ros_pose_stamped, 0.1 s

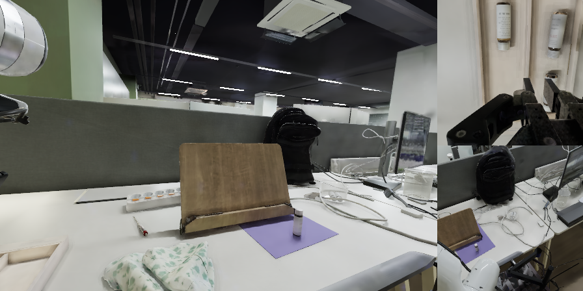R 403 572 140, -1 -1 -100, 0 100 -1, 20. Camera 51 311 305, 92 -39 -10, -38 -92 5
pose: {position: {x: 0.4032, y: 0.5721, z: 0.1398}, orientation: {x: 0.002, y: -1.000, z: 0.003, w: 0.007}}
gripper: {position: 0.0203}

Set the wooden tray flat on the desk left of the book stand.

pose: {position: {x: 0.4040, y: 0.5749, z: 0.1392}, orientation: {x: 0.002, y: -1.000, z: -0.001, w: 0.004}}
